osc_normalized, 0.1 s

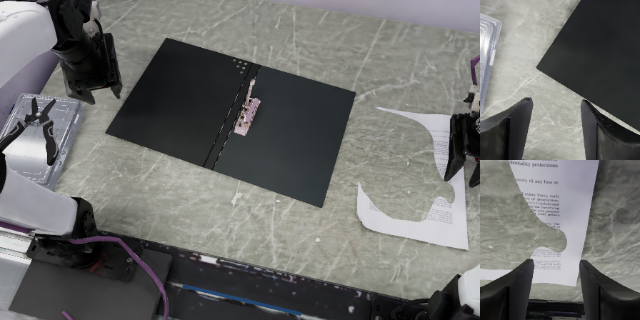R 299 -355 42, -8 5 -100, -1 -100 -4, 45. L 280 357 118, 34 16 -93, 44 -90 1, 46. Camera -111 -5 712, 46 10 -88, 22 -97 0

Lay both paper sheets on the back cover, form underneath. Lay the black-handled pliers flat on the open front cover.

[-0.001, 0.002, 0.001, -0.001, -0.004, 0.002, 0.00, -0.044, 0.077, -0.004, -0.002, 0.007, 0.037, -0.04]
